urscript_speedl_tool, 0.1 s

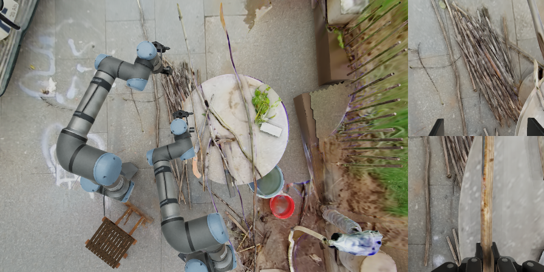R -116 1455 109, 0 100 0, 100 0 6, 12. L -232 1288 397, 0 100 -1, 99 0 -12, 87. Camera 1507, 0 100 6, 100 0 0

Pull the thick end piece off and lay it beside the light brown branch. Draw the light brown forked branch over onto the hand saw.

speedl(in_tool([-0.002, -0.001, 0.035, 0.00, 0.00, 0.00]), a=5) # right
rq_move(255) # right
speedl(in_tool([0.000, 0.000, 0.000, 0.00, 0.00, 0.00]), a=5) # left
rq_move(1) # left
